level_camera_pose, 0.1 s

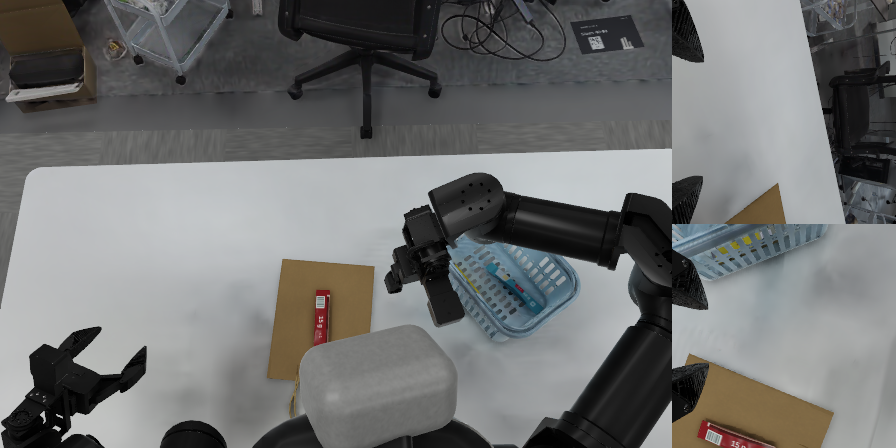R 130 1111 334, 0 100 -1, -96 0 -28, 47. L -407 1106 237, 32 57 76, 93 -3 -37, 92. Camera 1295, -1 92 38, 100 1 0
R533778333500600499404500472047 L398776309532557576593497463092

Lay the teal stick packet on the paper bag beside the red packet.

R549774339499600500408499460047
